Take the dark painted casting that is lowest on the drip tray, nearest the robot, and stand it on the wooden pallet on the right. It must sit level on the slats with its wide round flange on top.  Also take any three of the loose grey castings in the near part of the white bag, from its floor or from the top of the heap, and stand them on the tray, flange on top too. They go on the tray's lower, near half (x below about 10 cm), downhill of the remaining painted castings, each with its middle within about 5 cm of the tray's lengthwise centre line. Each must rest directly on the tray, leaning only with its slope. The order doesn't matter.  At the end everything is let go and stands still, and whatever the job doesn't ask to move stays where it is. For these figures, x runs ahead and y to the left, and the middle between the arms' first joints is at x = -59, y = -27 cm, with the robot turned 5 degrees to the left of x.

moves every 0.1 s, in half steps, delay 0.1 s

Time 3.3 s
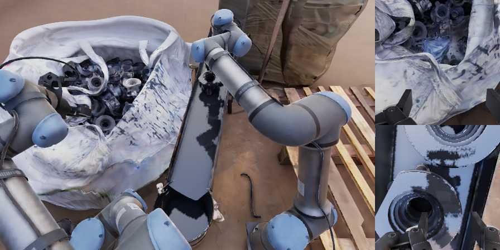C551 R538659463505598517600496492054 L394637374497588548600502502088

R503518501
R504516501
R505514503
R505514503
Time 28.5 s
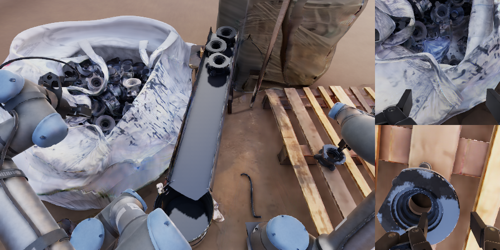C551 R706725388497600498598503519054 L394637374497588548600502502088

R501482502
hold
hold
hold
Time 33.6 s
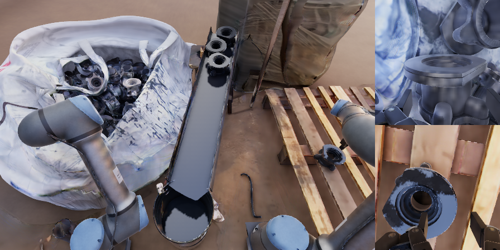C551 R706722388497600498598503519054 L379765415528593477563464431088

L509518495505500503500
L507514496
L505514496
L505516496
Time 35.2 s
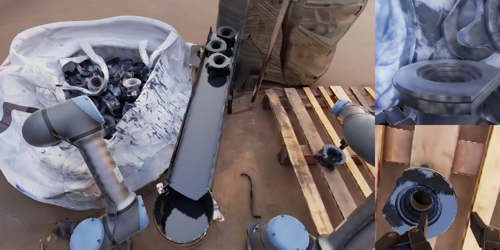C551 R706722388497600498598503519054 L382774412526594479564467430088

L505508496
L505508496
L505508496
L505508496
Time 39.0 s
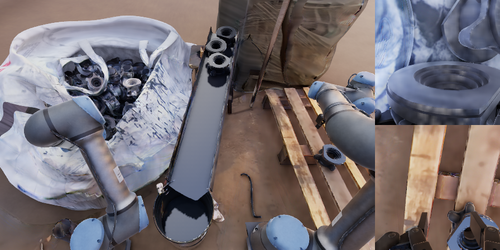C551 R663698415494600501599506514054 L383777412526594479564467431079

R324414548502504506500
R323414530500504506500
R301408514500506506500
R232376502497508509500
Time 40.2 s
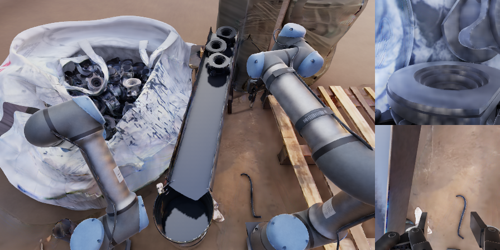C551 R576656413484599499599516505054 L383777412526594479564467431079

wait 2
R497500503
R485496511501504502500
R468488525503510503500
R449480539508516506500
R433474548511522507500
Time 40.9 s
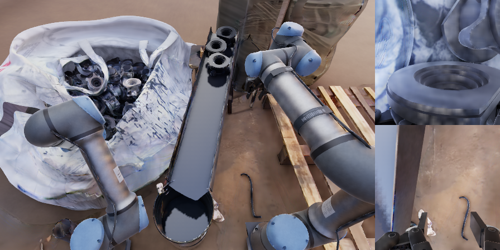C551 R571654417482598502598518500054 L383777412526594479564467431079

R417468555512526511500
R401460560513528515500
R387452562512530519500
R376444560511532522500
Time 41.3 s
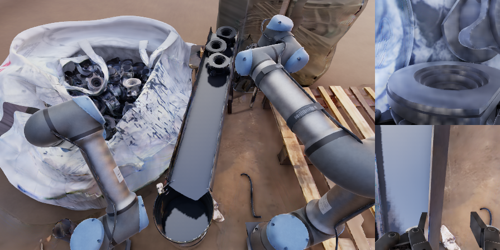C551 R557649426476596512596525487054 L383777412526594479564467431079

R365440557510534524500
R357434551509534529500
R349430545508534531500
R346426536505532536500
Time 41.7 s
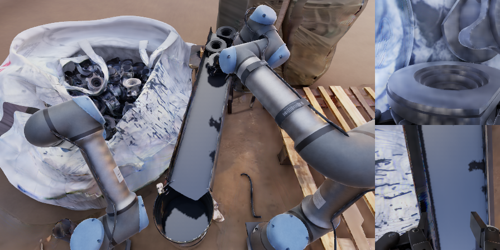C551 R528635437463589526584544468054 L383777412526594479564467431079

R343424526501530537500
R346422517499528538500
R351422507495526539500
R357424498494522540500
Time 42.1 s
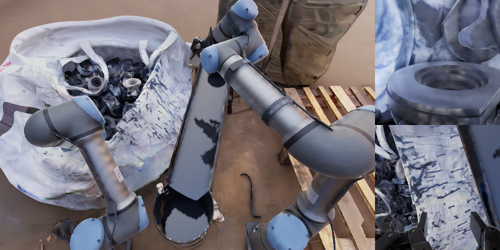C551 R500621440449579534564562454054 L383777412526594479564467431079

R367428491493518538500
R378432486492516534500
R394440483491514530500
R411448482489510526500
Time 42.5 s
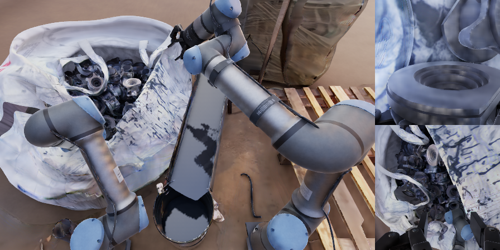C551 R477608438436567537543571445054 L383777412526594479564467431079

R428458483492508521500
R447470485493506517500
R466482492495504512500
R487494498
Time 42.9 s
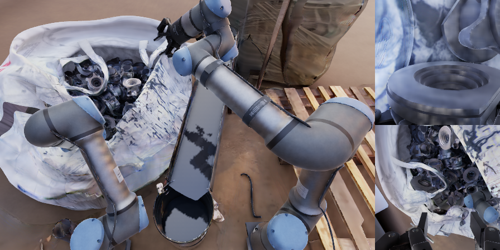C551 R467602435430562537533573440054 L383777412526594479564467431079

R496500501
hold
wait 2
L501490502
L501482504
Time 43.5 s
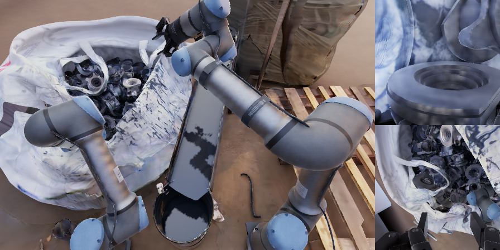C551 R466601435429561536531573439054 L383777411526594479564467431079

L499472509
L495464518
L492464530
L493466538
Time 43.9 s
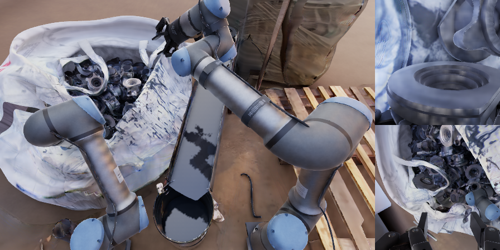C551 R466602435429561536531573439054 L384773412527594477564465431079

L491466545
L492468542
L492470542
L495472544
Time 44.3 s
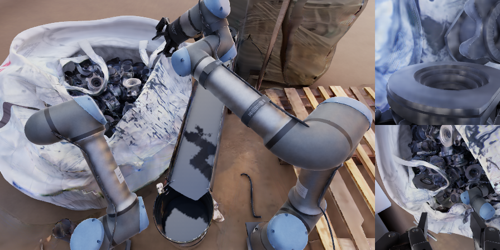C551 R466602435429561536531573439054 L383769418527594478564466431079

L496470541
L496468541
L499464538505500503490
L501460537506500505490
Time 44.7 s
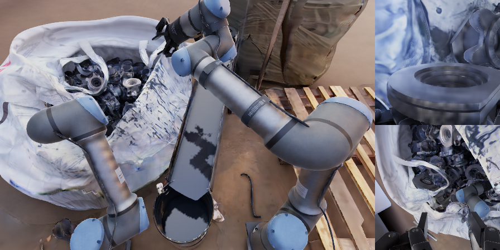C551 R466602435429561536531573439054 L382764425526594478564466431079

L510446531510498512490
L515428533516498518490
L529404533523496526490
L536390535525496532490
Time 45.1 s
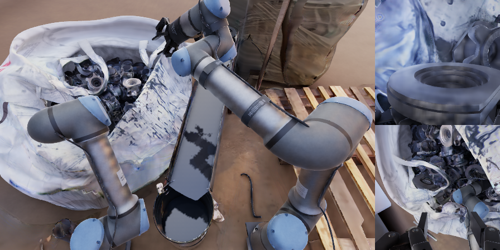C551 R466602435429561536531573439054 L386755430518597485567477429079

L535390531525494532490
L528400529523496528490
L517422522520498517490
L515434521518498511490
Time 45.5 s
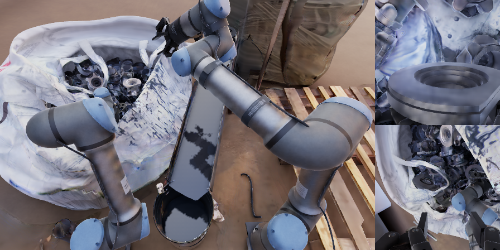C551 R466602435429561536531573439054 L392739434501600499571498430079

L512436517522498504490
L516428518529498499490
L519410521539500496490
L520400523542500495490
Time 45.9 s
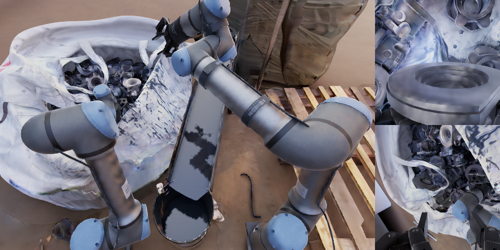C551 R466602435429561536531573439054 L395729436501599514572509431079

L520390525546500494490
L520388523548498493490
L520386523548498493490
L522386523548498493490
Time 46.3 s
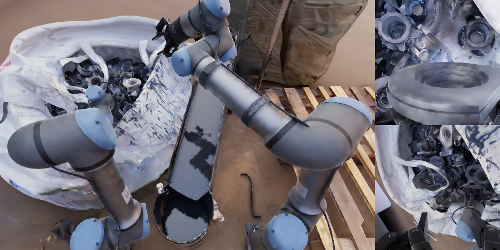C551 R466602435429561536531573439054 L399713439505593537573522435079

L520386525549500495490
L522386523549500495490
L522384523549500495490
L521384521548498493490
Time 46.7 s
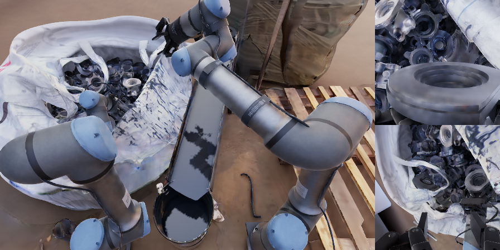C551 R466602435429561536531573439054 L404696443508578562574537444079

L523384520548498493490
L522384518548498493490
L522386518546500494490
L520388517546500494490
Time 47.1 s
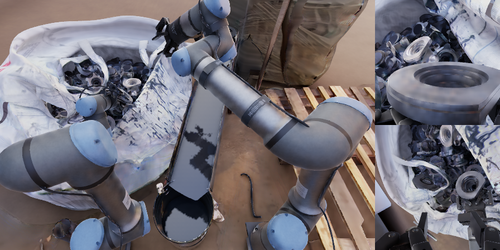C551 R466602435429561536531573439054 L408678446511557581577547457079

L517400516541500496490
L516414512535500498490
L511438509525500499490
L510450505520500498490
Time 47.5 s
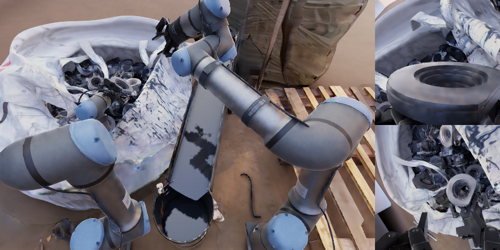C551 R466602435429561536531573439054 L412661448512535593579554469079

L503468503512500498490
L503476501506500500490
L501486502
L499486503
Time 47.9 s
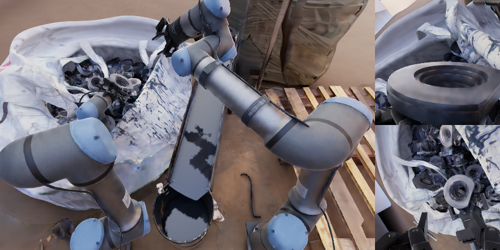C551 R466602435429561536531573439054 L412660449513532594579553471079

L499480503
L498480501
L500484500
L500486500
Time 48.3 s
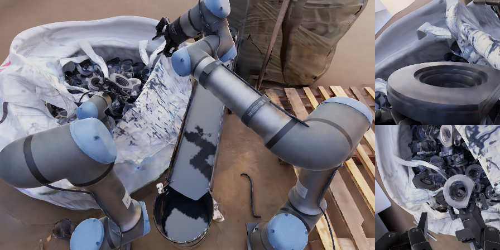C551 R466602435429561536531573439054 L412659449513532594579554471079

L500490500
L500494500
hold
hold
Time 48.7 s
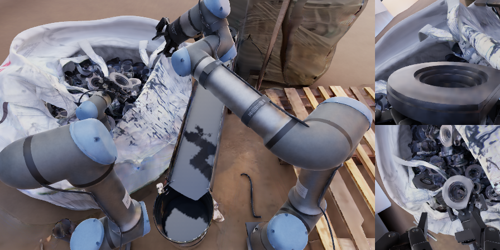C551 R466602435429561536531573439054 L412658449512531594579555472079

hold
L513490502505502503490
L548460506516506510490
L597420508533510517490
L641386502546516519490
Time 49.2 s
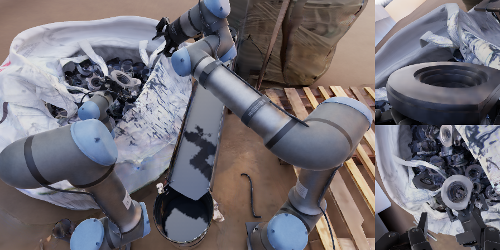C551 R466602435429561536531573439054 L420651450514523596575561475079

L667368486556518518490
L675362464559518515490
L662376448555516510490
L631398443545514505490
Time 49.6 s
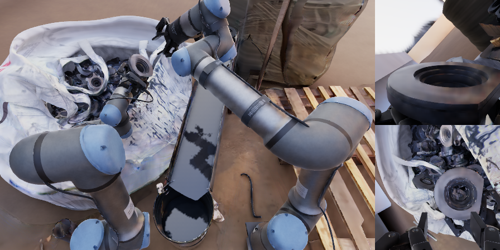C551 R466602435429561536531573439054 L451626444524489596566575492079

L583438457530508501490
L536474480513502500490
L506500498
L497504503
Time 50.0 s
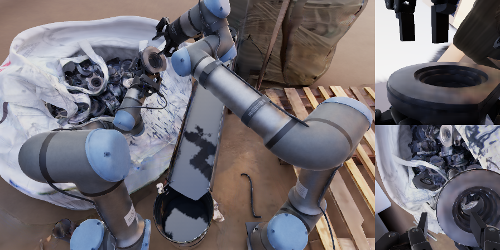C551 R466602435429561536531573439054 L461617439528476593565576499079

L499502503
L499502503
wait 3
R494504502
R489508505500498500500
R483512507
R481510506498496501500
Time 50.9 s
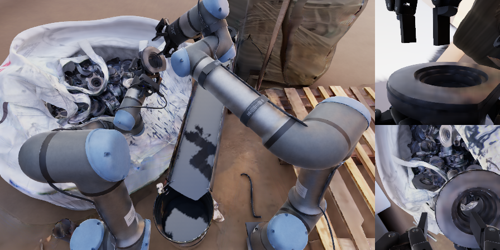C551 R465603436429561536532573439054 L461618439528477593565576499079

R481510506
R481510506498496501500
R485510507
R487506504
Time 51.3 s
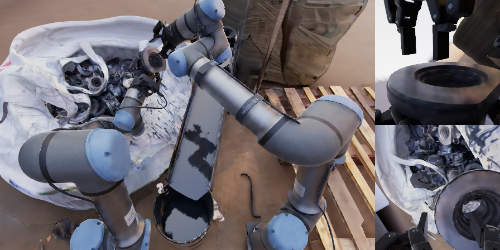C551 R462606438429561534533572439054 L461618439528477593565576499079

R489506504
R487506504
R487506504
R489504504
